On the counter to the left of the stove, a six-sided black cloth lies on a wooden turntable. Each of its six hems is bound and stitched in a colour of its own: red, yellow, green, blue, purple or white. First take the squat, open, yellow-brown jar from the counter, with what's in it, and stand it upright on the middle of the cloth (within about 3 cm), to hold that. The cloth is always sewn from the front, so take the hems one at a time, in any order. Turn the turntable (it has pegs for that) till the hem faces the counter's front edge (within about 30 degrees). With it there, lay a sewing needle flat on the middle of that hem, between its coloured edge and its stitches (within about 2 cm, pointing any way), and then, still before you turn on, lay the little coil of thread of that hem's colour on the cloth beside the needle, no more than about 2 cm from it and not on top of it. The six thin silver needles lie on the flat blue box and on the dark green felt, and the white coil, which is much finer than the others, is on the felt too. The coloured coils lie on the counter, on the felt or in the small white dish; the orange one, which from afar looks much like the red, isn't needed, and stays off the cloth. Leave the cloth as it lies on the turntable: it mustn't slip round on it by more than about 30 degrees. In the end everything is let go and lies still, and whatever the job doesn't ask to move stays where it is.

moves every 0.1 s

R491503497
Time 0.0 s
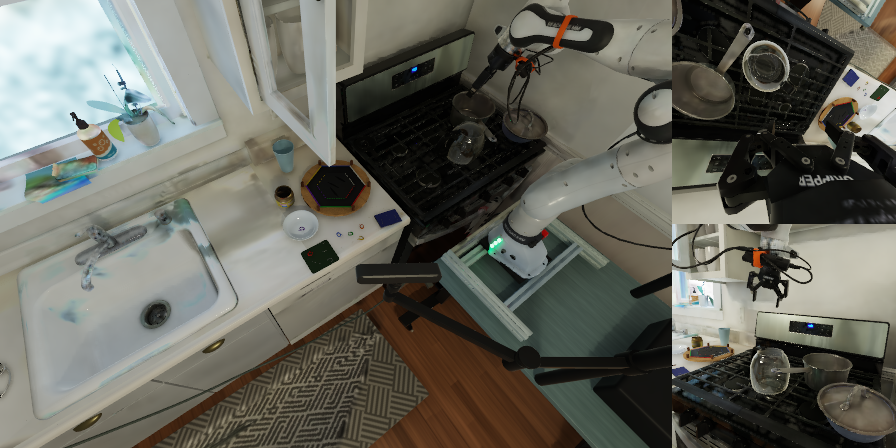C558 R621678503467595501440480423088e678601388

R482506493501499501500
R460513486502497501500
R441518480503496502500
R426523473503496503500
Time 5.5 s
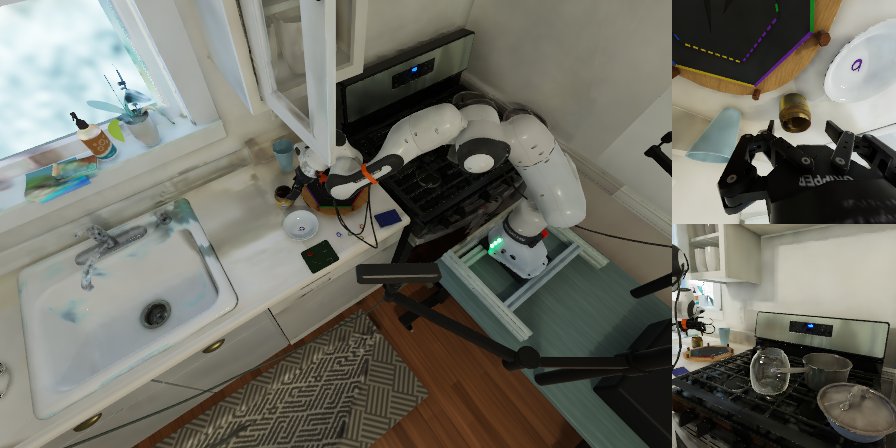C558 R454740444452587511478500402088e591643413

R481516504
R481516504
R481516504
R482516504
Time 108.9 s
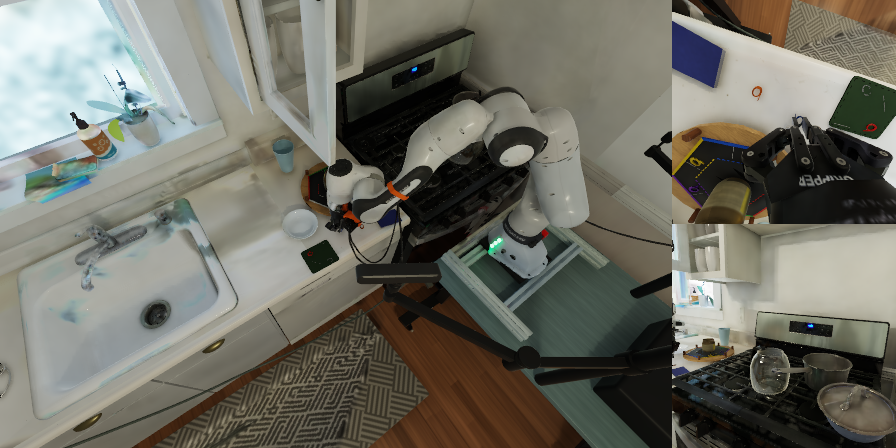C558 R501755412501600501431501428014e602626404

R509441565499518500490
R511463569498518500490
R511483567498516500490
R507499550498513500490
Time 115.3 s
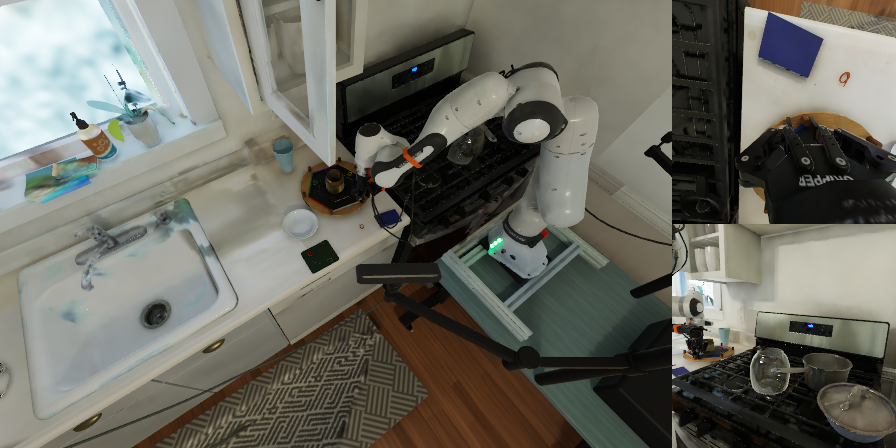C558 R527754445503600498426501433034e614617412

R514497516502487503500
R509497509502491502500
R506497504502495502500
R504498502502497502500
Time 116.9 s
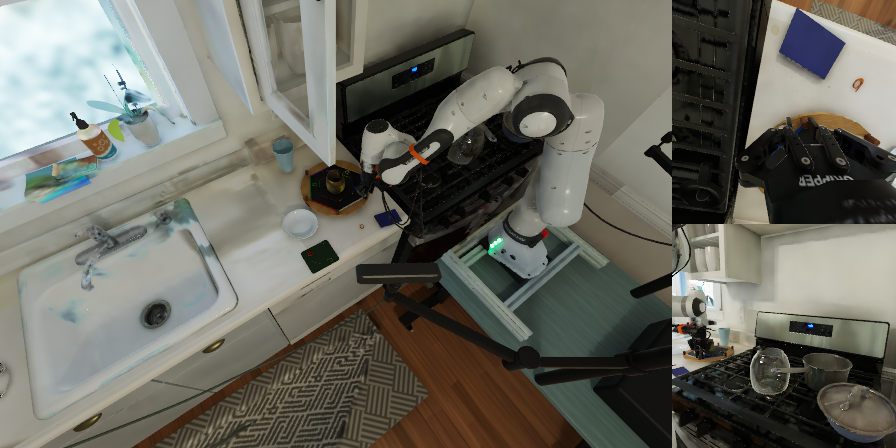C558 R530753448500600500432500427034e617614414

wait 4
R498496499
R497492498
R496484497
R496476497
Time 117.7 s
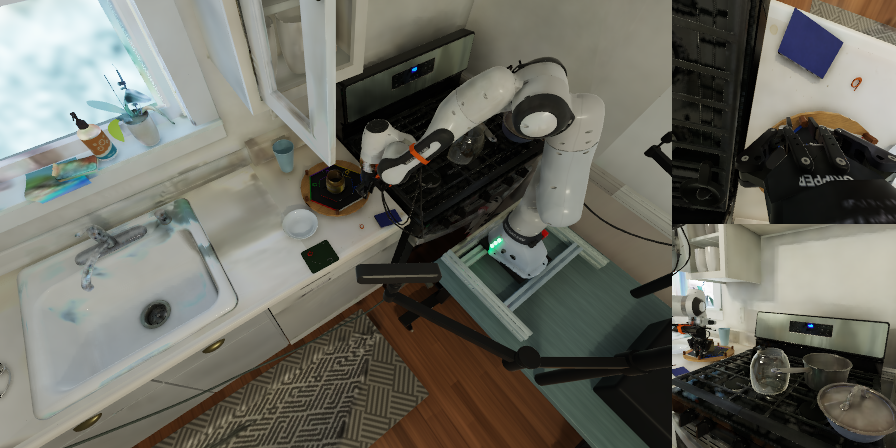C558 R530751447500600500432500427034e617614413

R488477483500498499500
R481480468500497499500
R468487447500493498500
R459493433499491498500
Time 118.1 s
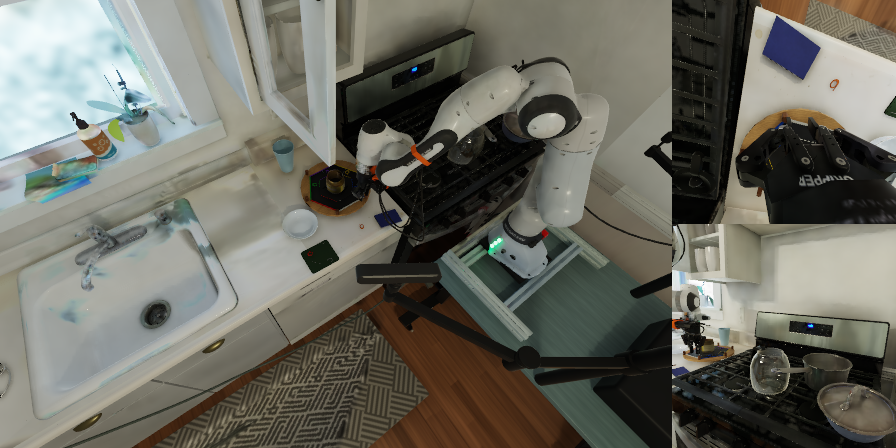C558 R523746438498600501435499424034e618613411

R453497426499489498493
R449502426500487497493
R447505428500486497492
R446506430500486497500
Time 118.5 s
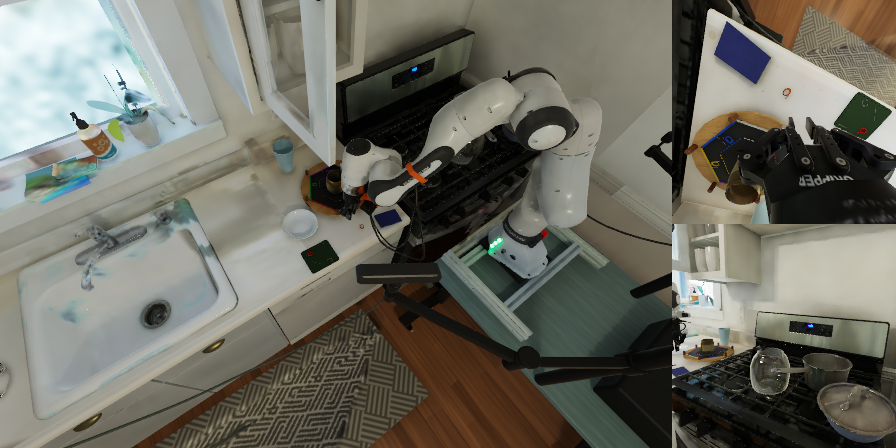C558 R511744417498600500444499417027e613616406

R445507430500486497500
R444507431500486497500
R444511432501487497500
R445514433501488497500
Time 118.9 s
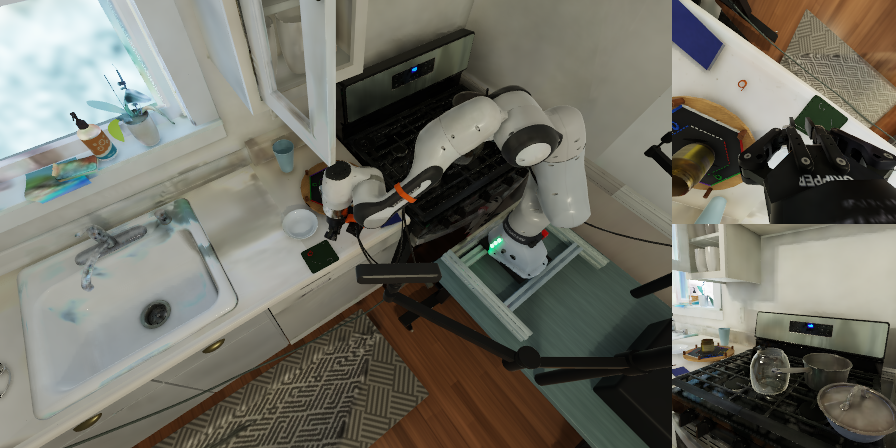C558 R495745393498600500459499409025e603625399

R451521443501490497500
R457526452500492497500
R467528468500494497500
R475527479500496498500
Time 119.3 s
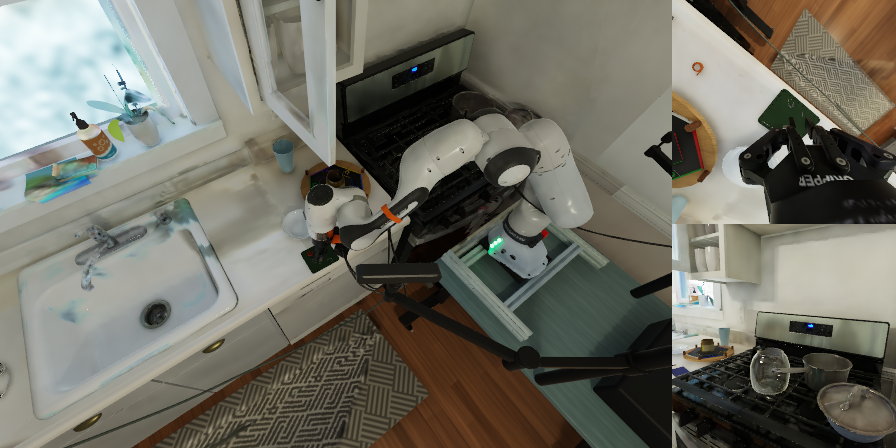C558 R484750378499600500466499406025e594635394

R483524489501497498500
R489521494501497498500
R494517497500498498500
R496514497
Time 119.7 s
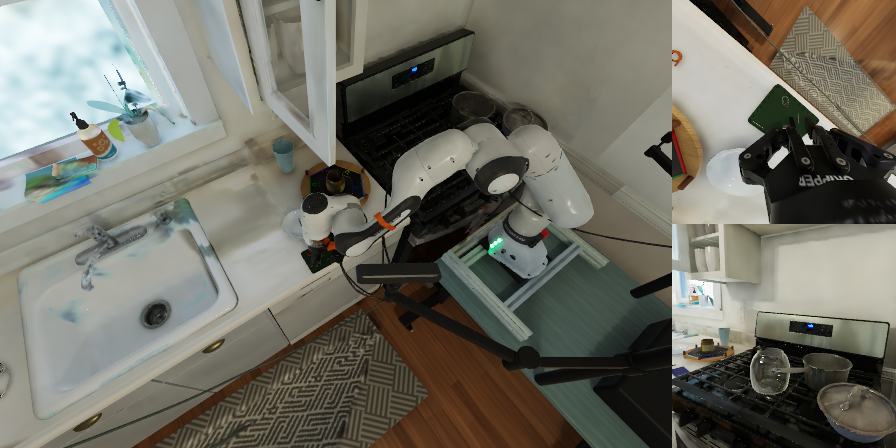C558 R482756376499600500467500406025e591641393

R497511498
R497509498
R497509498
R498509498
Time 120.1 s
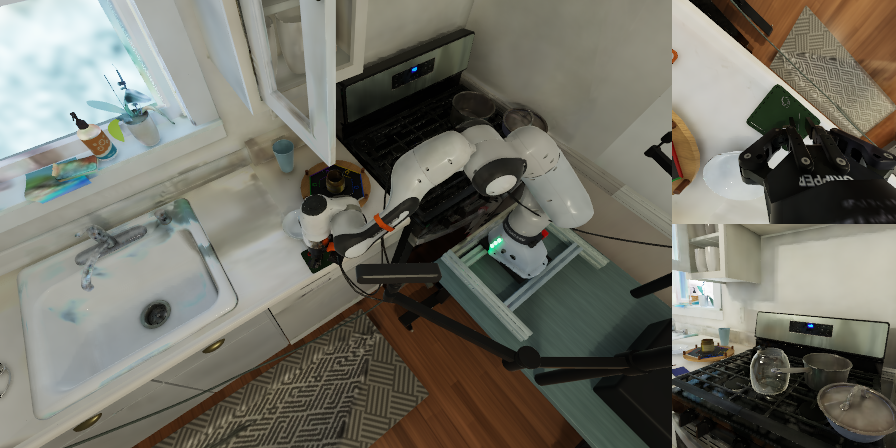C558 R482757376499600500467500406025e590642393

R498509498
R497509498
R497509498
R496509498
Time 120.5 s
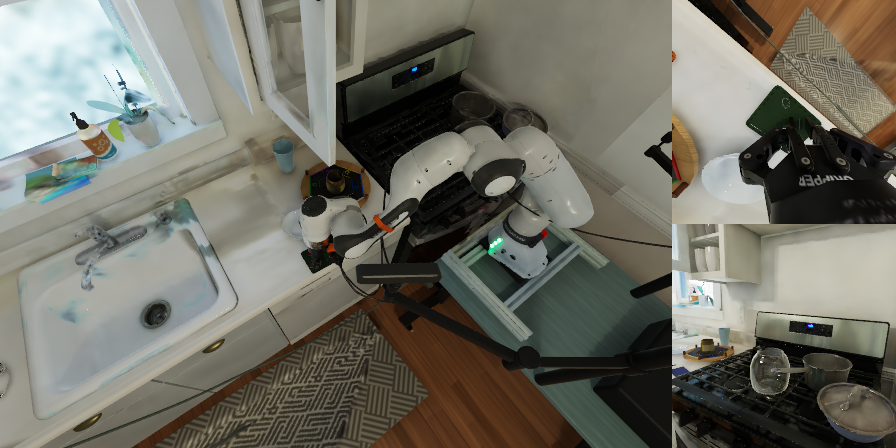C558 R482758376500600500467500406025e590642393

R496509498
R496509498
R496508498
R496507498
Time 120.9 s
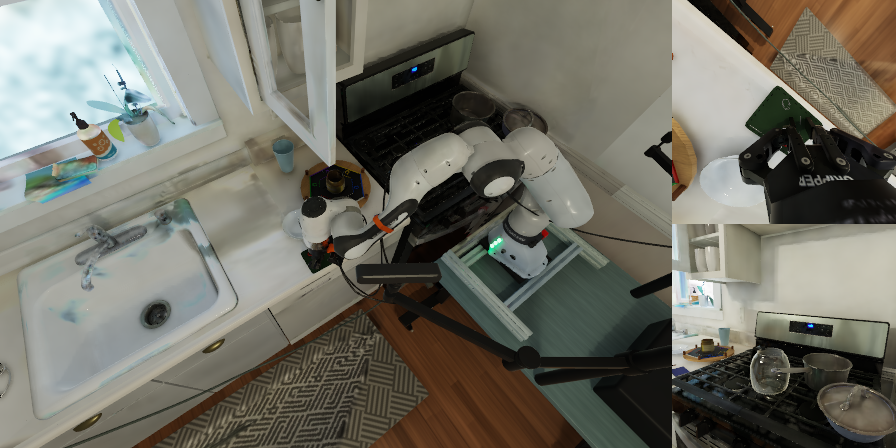C558 R482759376500600500467500406025e590643393

R496506498
R495506498
R496505498
R497504498
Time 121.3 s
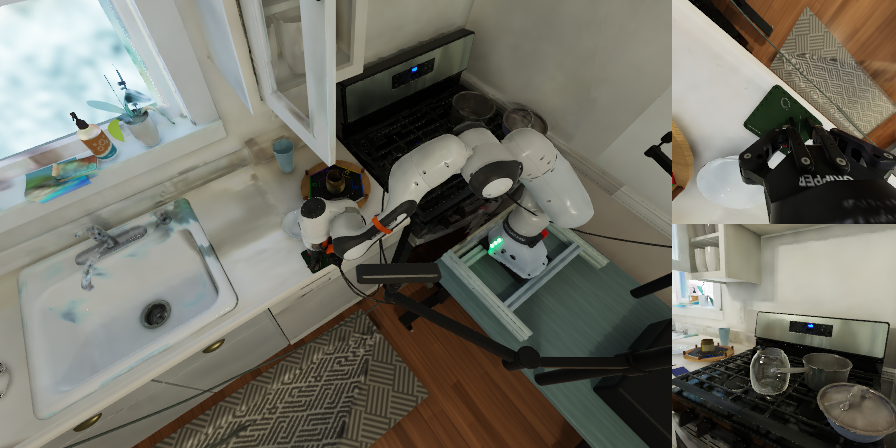C558 R481760376500600500467500406025e589644393

R498502498
R499502499
R500502499
R500502500
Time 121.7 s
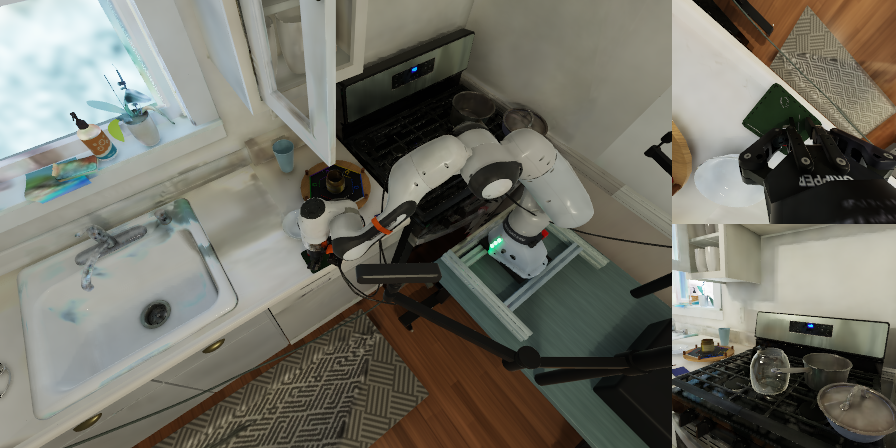C558 R481760376500600500468500405025e589645393

R500502500
R500502500
R500502500
R500502500
R500502500
R500502500
R500502500
R500502500500501499476
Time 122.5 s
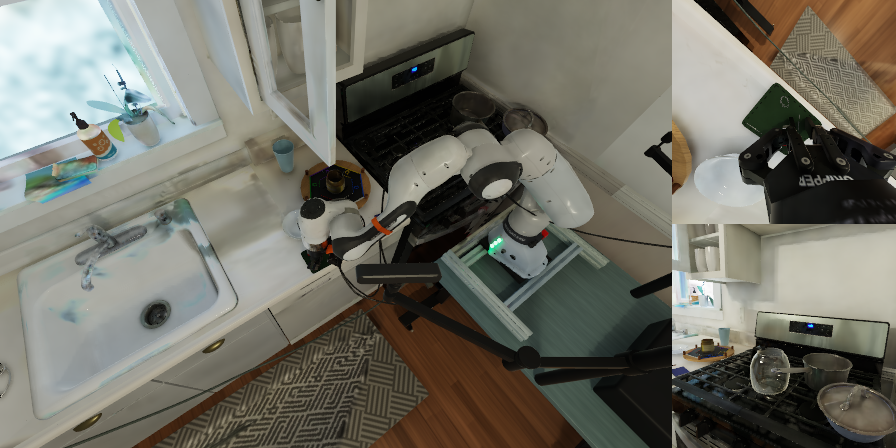C558 R481760376500600500469500405023e589645393

R500502500500501499476
R501502500500501499478
R503503500500501499488
R504502501
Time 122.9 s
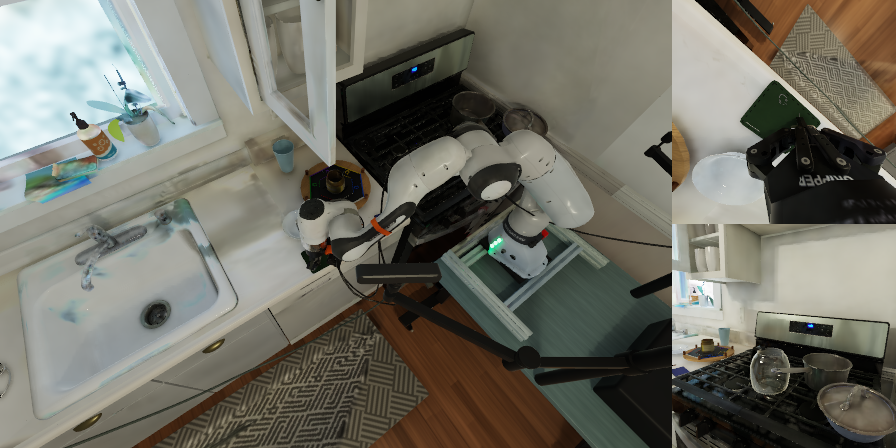C558 R480760376499600500469500405001e589645392

R505502501
R505502501
R505502501
R505502501
R505502501
R505502501
R505502501
R505490502
R505478504500502499500
R510462516500507499500
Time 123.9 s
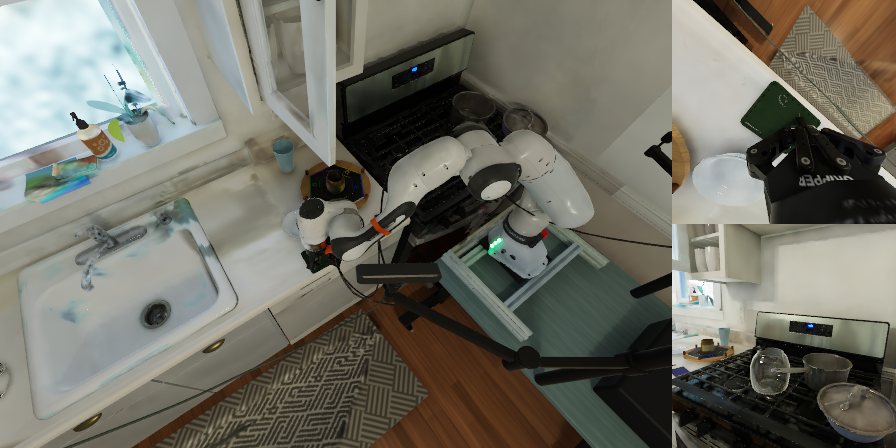C558 R480760376500600500468500405001e589645392

R515447528500510499500
R522440546500515500500
R531440559500518500500
R539453571500522500500
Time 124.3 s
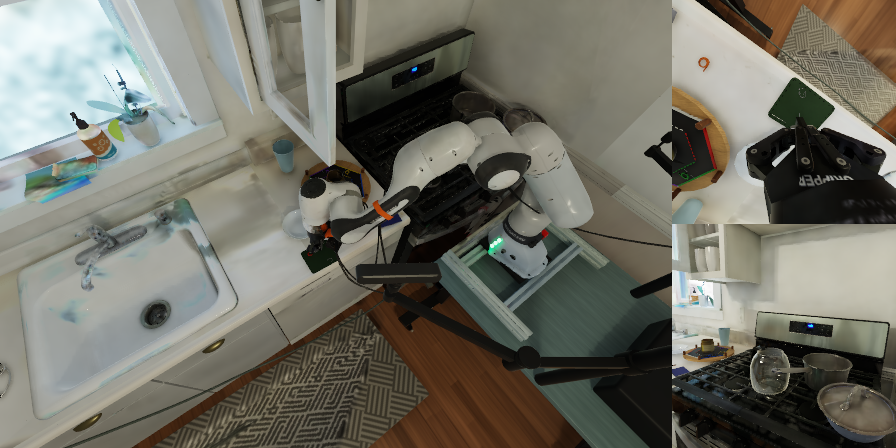C558 R483749389500600501455501411001e593637396

R544465575499524500500
R546476576499525500500
R544482574499525501500
R541486572500524503500
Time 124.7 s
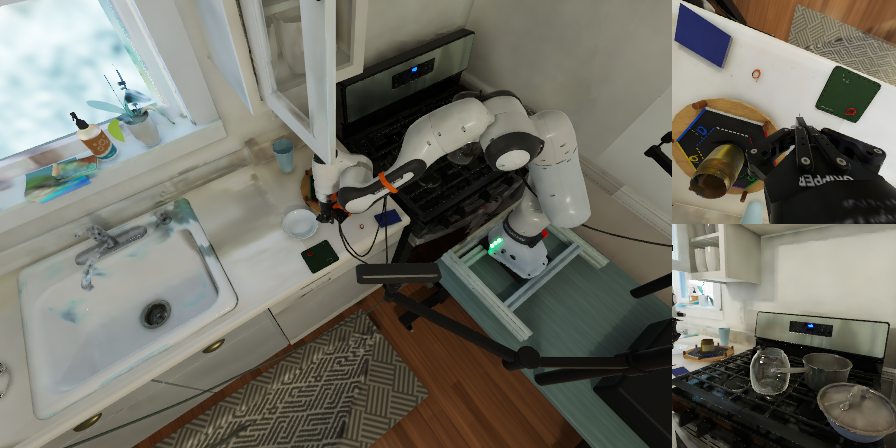C558 R494746415504600501434503425001e600628403

R539488570500523503500
R535491563500520504500
R532494556500518504500
R524498542500514504500
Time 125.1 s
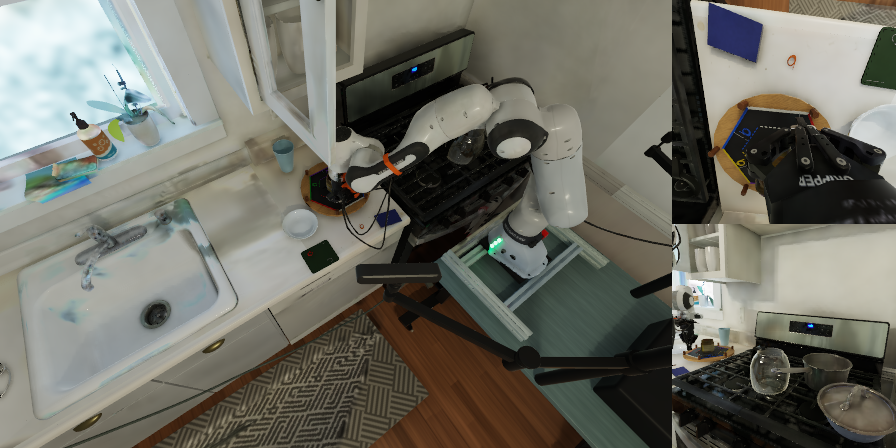C558 R505748436504600501420503440001e604625409

R518500530499511504500
R510501515499507504500
R505502506500505503500
R500501500500502503500
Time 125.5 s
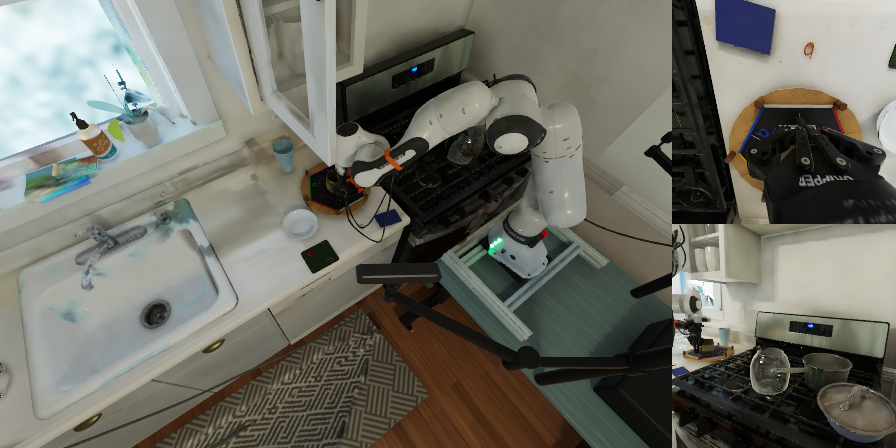C558 R510752443504600500416503446001e605624411

R497500497500501503500
R495497497500501504500
R494495497500501504500
R494492497500501504500
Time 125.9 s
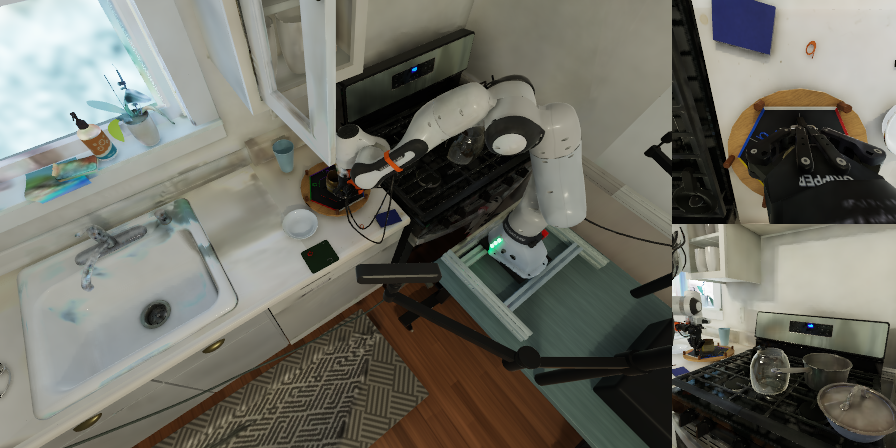C558 R510754443504600500416503446001e604625411

R495491497500501503500
R495491497500500503500
R495491497500500503500
R496491497500500503500
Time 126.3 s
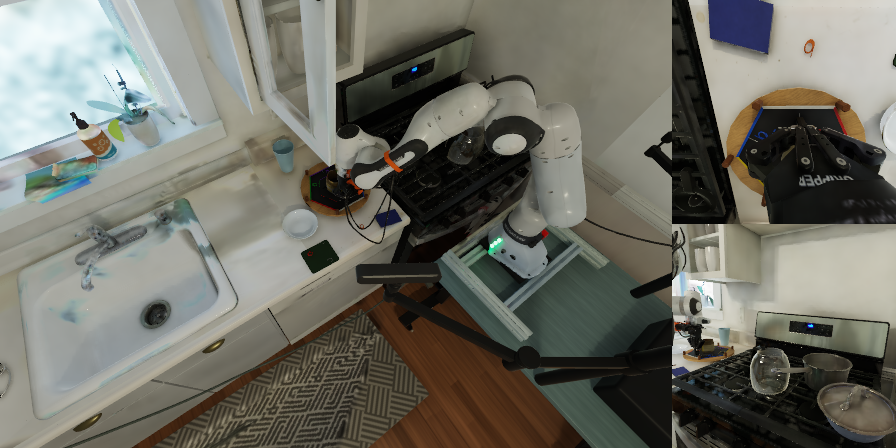C558 R509753443502600500416502446001e604625411

R498492497
R500493498
R502495499
R503497500
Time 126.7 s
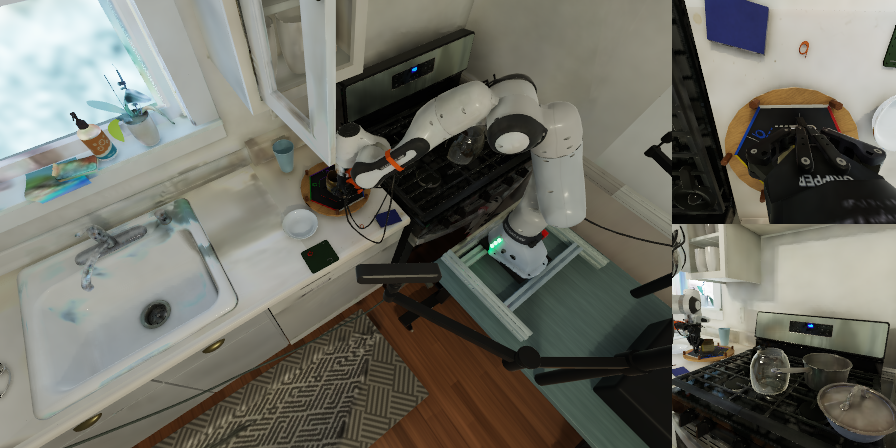C558 R508751442500600500415500447001e605624411

R503499501
R502501501
hold
hold
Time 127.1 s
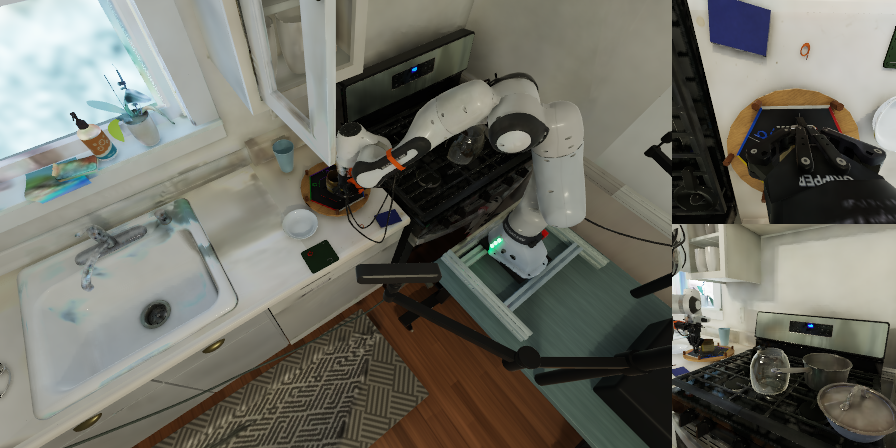C558 R509751442500600499415500447001e606623412

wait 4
R500503502
R500505503
R500506503
R500508503
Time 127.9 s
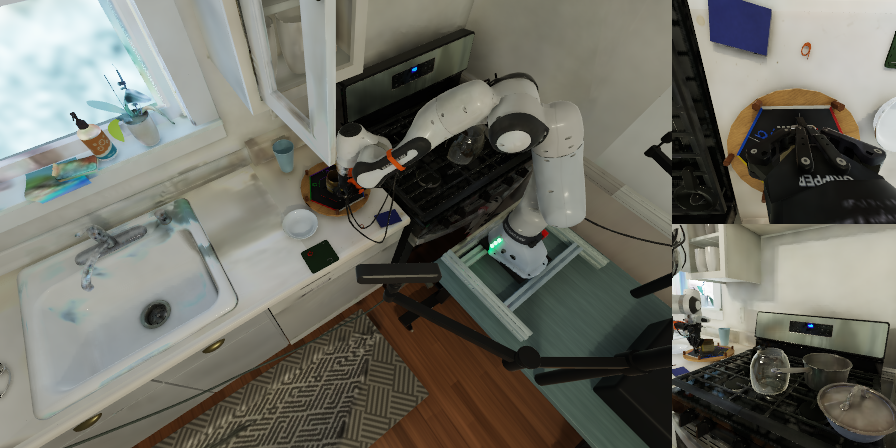C558 R509752443500600500415500447001e606623412

R499508503500500500514
R499508502500500500510
R498507502500500500508
R498506501
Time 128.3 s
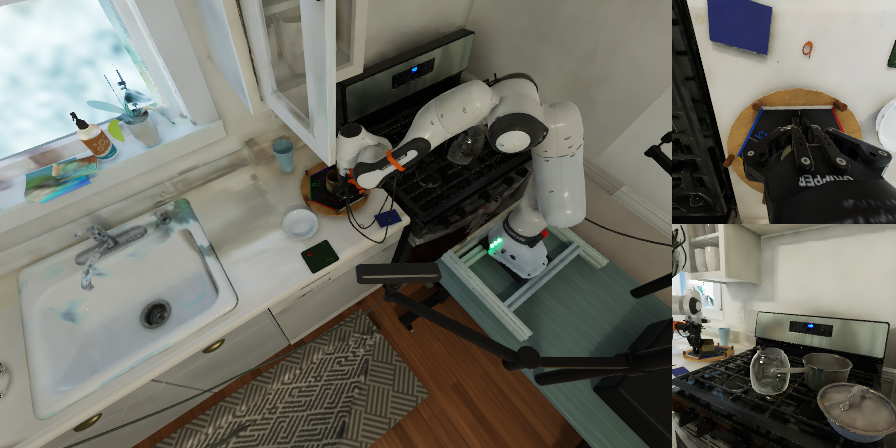C558 R509752443500600500415500447012e606623412

R497494497500498500500
R496482493500496500500
R490472470500490500509
R486464448500484499509
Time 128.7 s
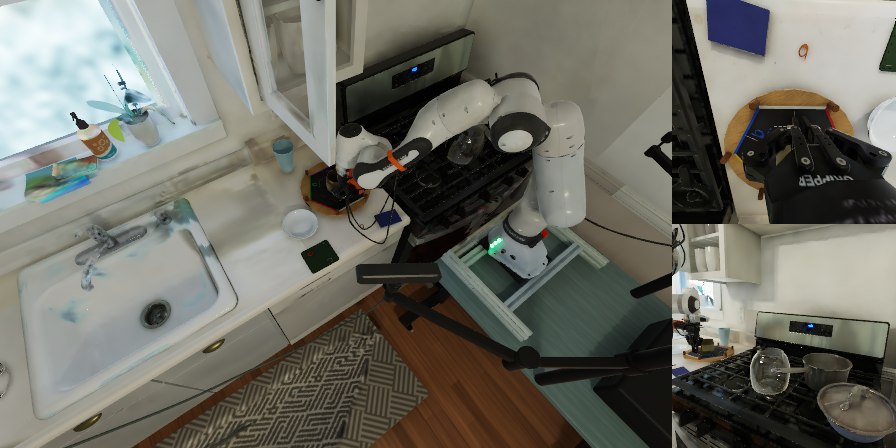C558 R507749440499600500418499443016e606623411

R483468427500478498513
R482476415500474498506
R482486412500471498509
R482494414501470497500
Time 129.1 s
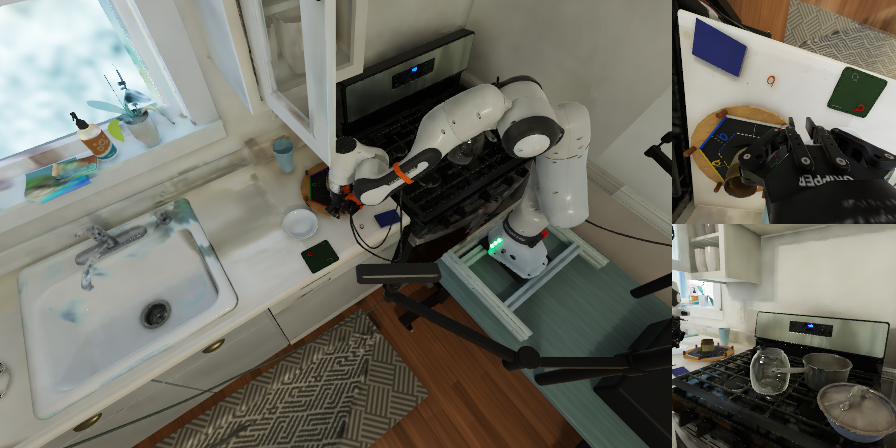C558 R501742414498600500434498425028e607621404

R482502418501470497500
R479509420501470497500
R479522430501473497500
R480532439501476497500
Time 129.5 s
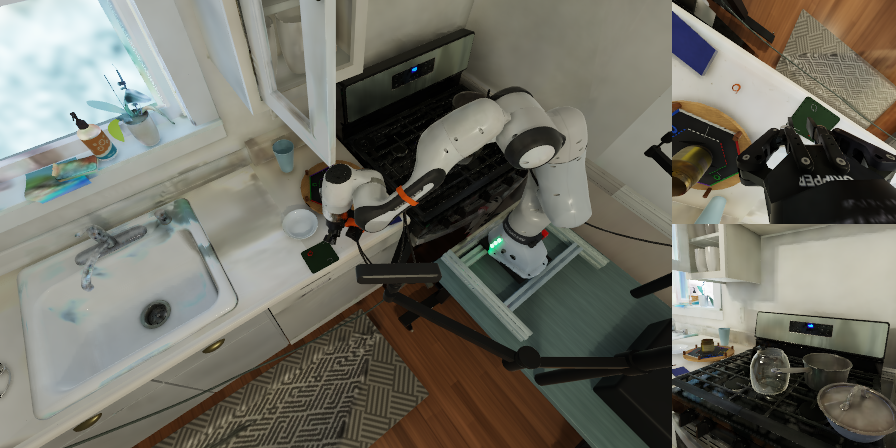C558 R496744388498600500458499409030e604624398

R483537459501482497500
R485537474501487497500
R487531489500491498500
R489526496500494499500
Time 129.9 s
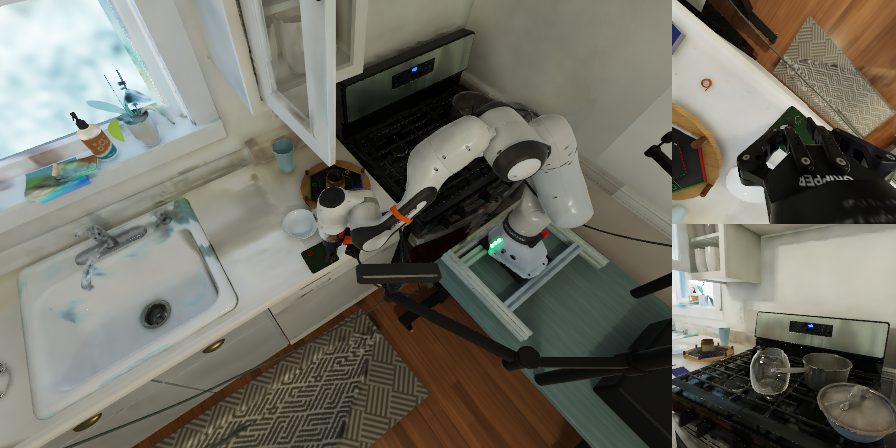C558 R494753379500600500469500405030e598630395

R490519500500495500500
R492514500500497500500
R492510501
R493509501
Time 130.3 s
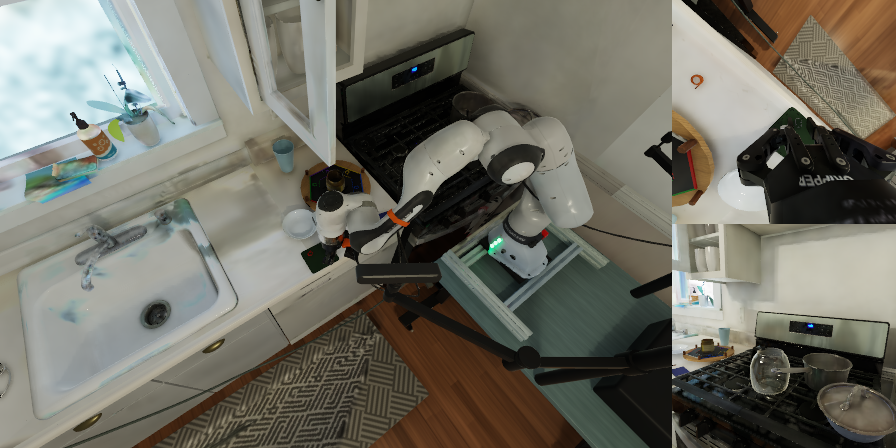C558 R494757379500600500470500405030e596632395

R493508501
R494508501
R494509501
R494509501
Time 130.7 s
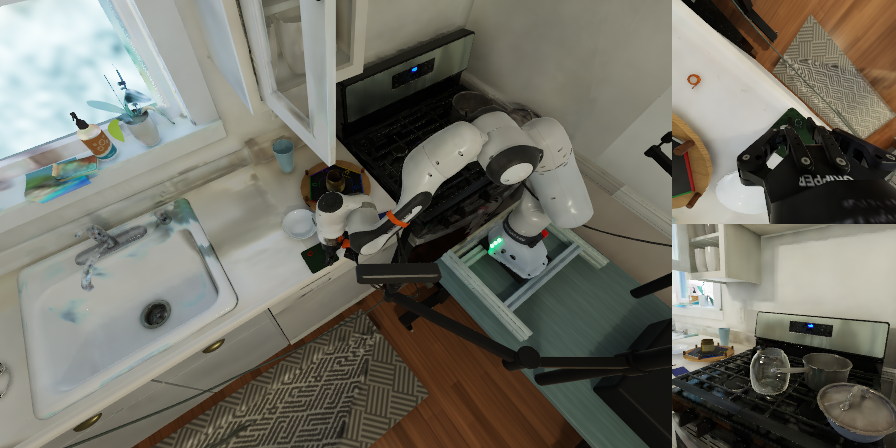C558 R493758379500600500470500405030e596633395

R494509501
R494509501
R494508501
R494506502
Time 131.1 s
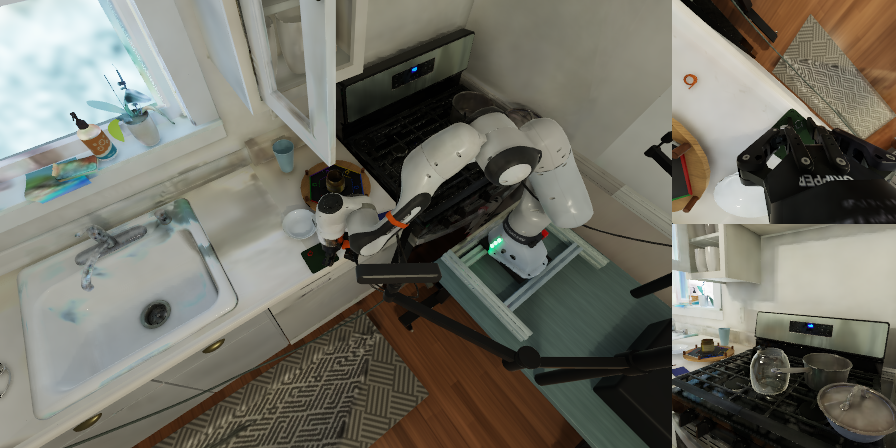C558 R493760379500600500470500405030e595634395

R494505502
R494504502
R494504502
R494504502
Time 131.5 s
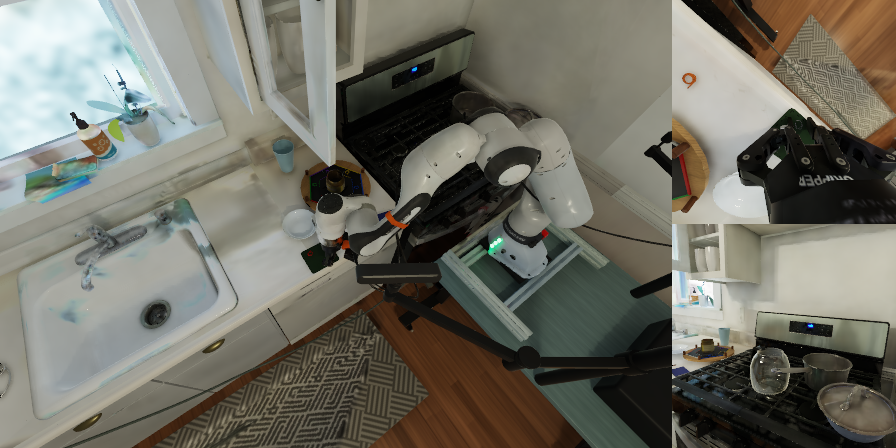C558 R493760379500600500471500404030e595634395

R495504502
R496503501
R498502501
R499502500
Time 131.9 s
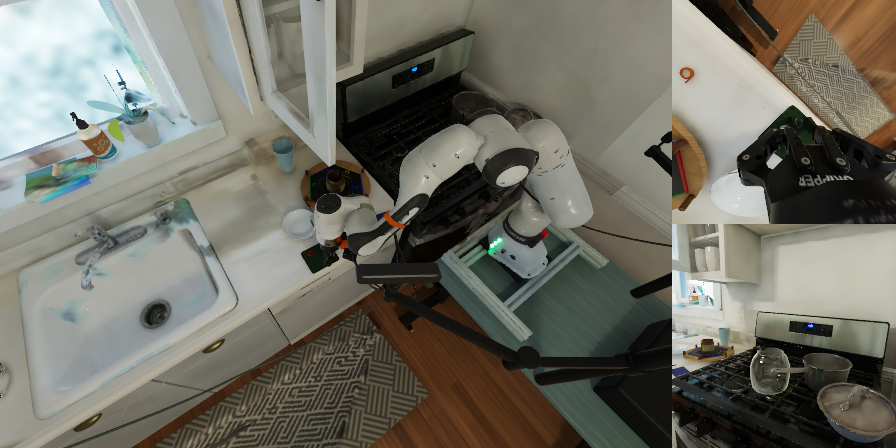C558 R492760379500600500472500404030e594635395

R500502500
R501502500
R501502500
R501502500
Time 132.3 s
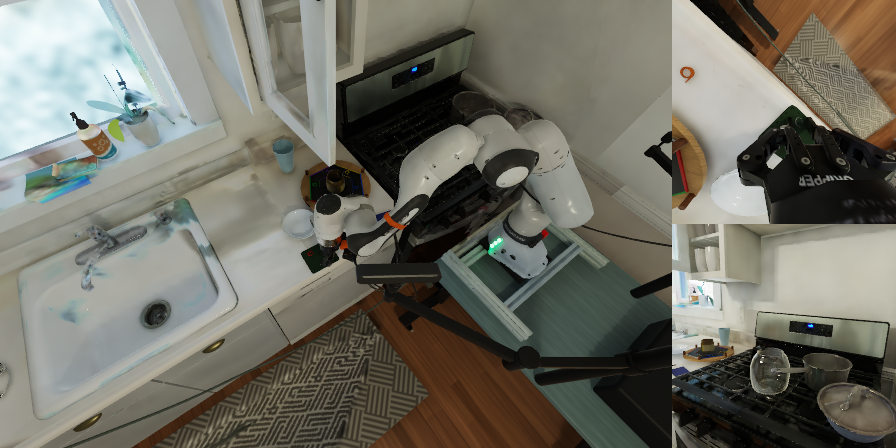C558 R492760379500600500472500404030e594635394

hold
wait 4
R501502500500500500471
R501502500500500500471
R501502500500500500473
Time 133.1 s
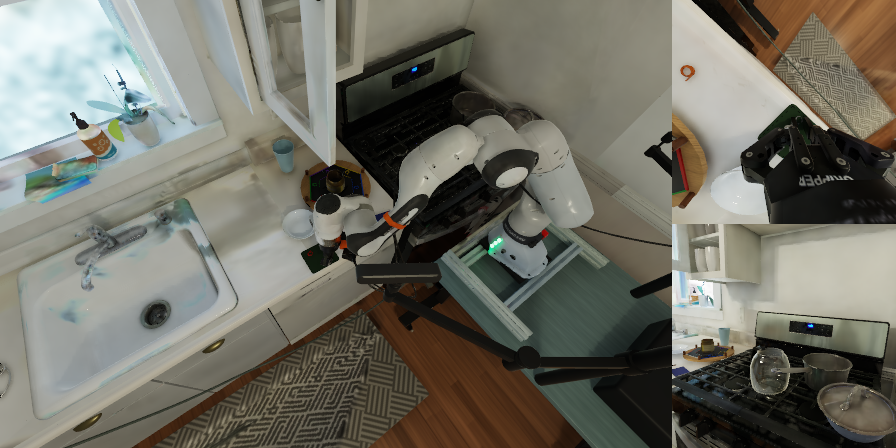C558 R491760379500600500472500404015e594635394

R502503499500500499483
R504500500500500499488
R504500500500500499488
R504500500500500499488
R504500500
R504500500
R504500500
R504500500
R504488502500501499490
R504476504500503499490
R508462522500509499490
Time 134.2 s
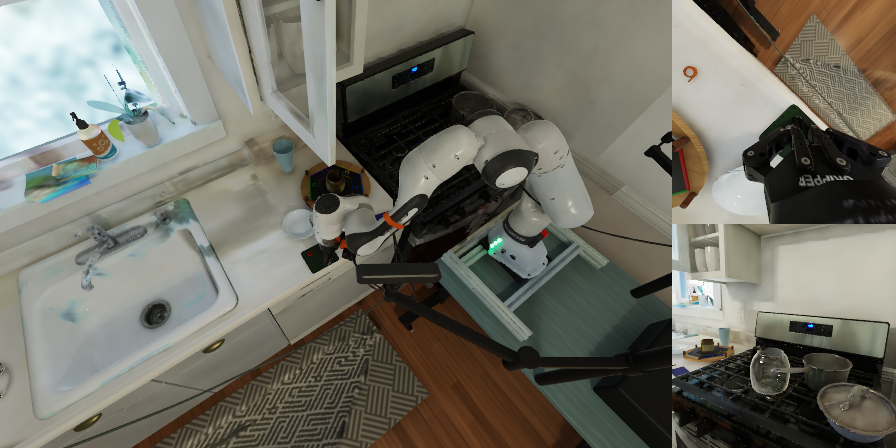C558 R492760380501600501472501404013e594635394

R511449539500515500490
R516448558499523501490
R522454570498527501490
R528467577498531501490
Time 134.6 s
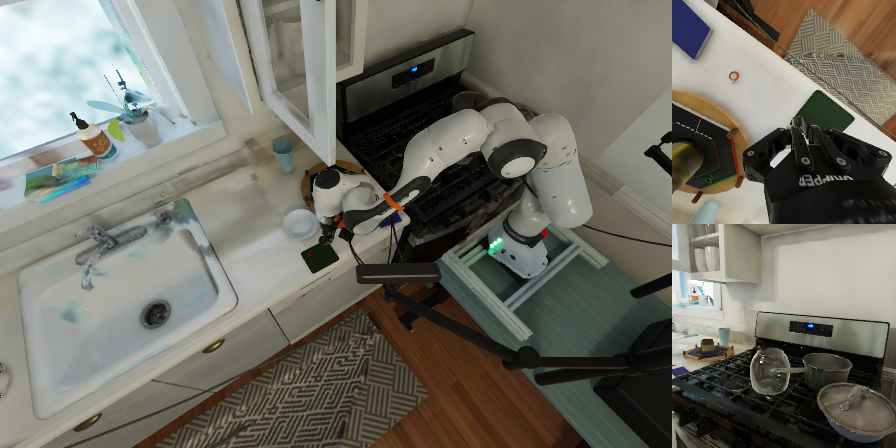C558 R493749398501600502454502411013e599629398

R530478578498532501490
R530485576498533501490
R528488573498532502490
R524490565498529503490
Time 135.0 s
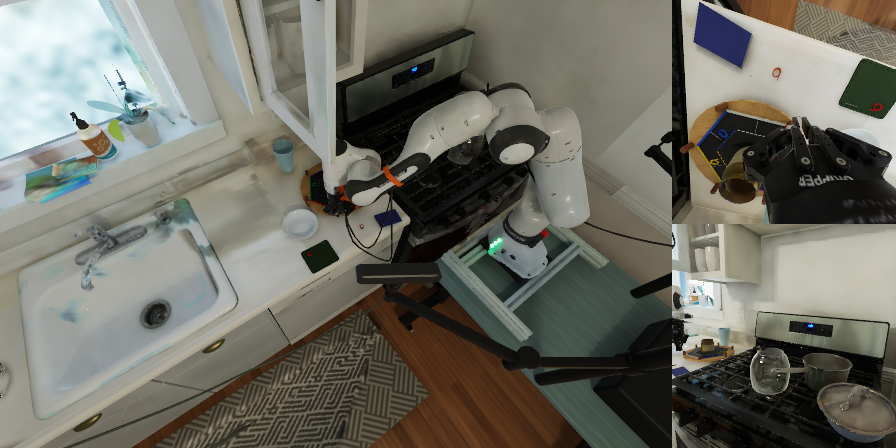C558 R500748422503600502433504426013e602625405

R520490559498526503490
R515493545499520504490
R511494534499516504490
R506498517499511504490
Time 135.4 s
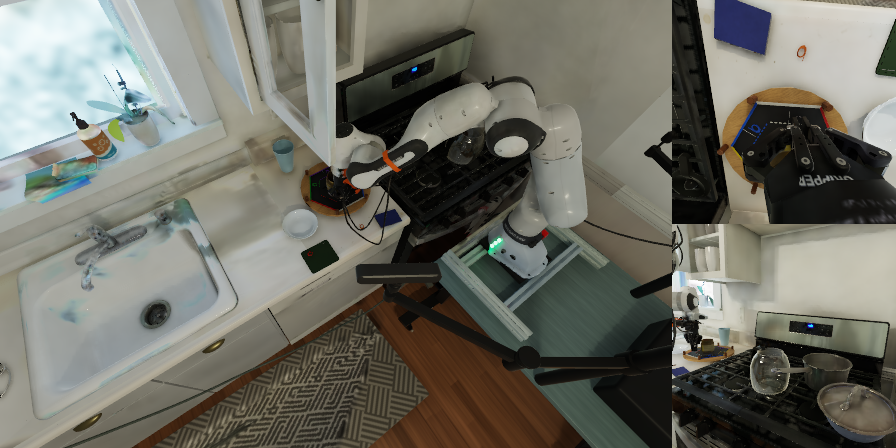C558 R506749441504600501419504442013e604625410

R503502506499508504490
R499504498499506504490
R498505496499505504490
R496502496499504504490
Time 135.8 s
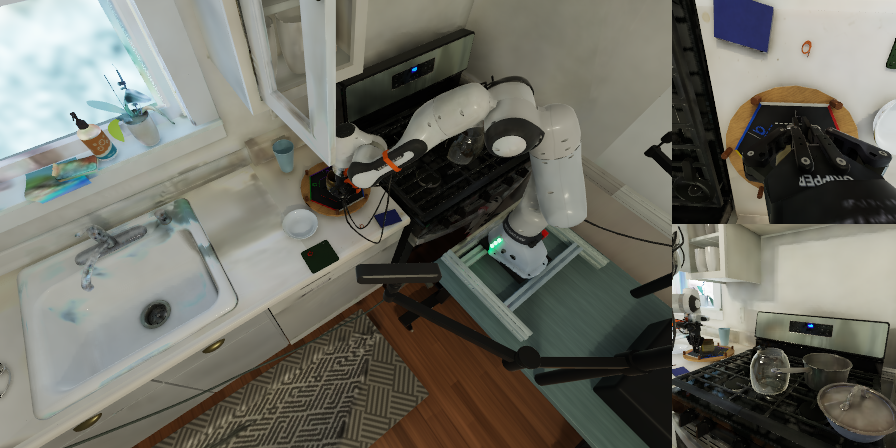C558 R507751443504600501417504444013e604625410

R496499496499504504490
R495496496499504504490
R495494496499504504490
R495493496499503504490
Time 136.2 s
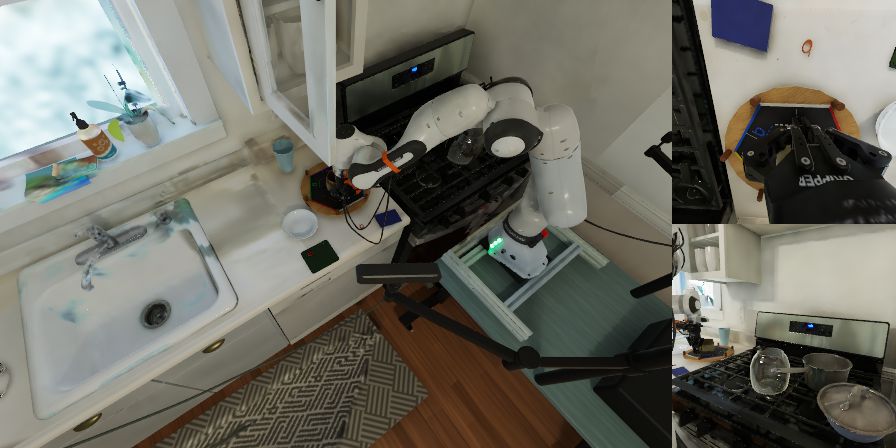C558 R507752443504600501417504444013e603626410

R495493496499503504490
R497494496499503504490
R500494496499502503490
R502495496
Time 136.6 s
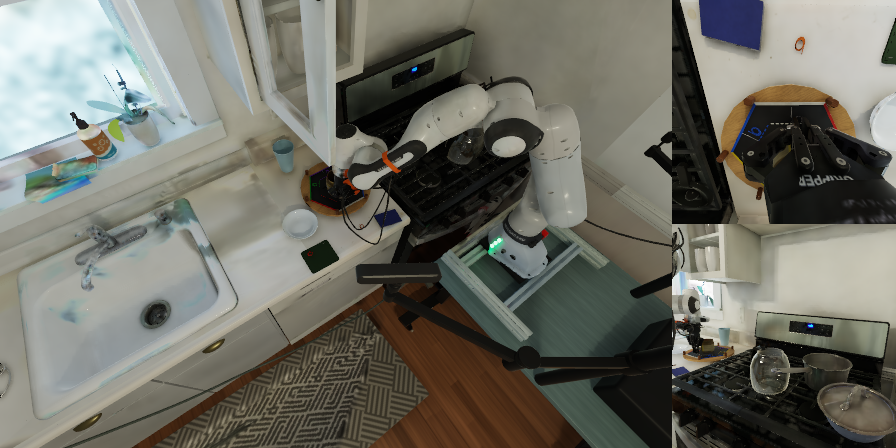C558 R506751442501600501416501446013e603625410

R504495498
R503496499
R502498500
hold
